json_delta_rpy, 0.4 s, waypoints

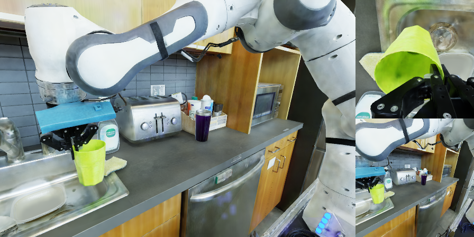R 476 570 260, 26 -4 -97, -4 100 -6, 7. Camera -28 616 494, 75 -60 -28, -62 -79 4

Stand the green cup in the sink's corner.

{"arm": {"position": {"x": 11.5, "y": 18.5, "z": -103.4}, "rotation": {"roll": -0.6, "pitch": 0.0, "yaw": -1.5}, "grip": 0.00}}
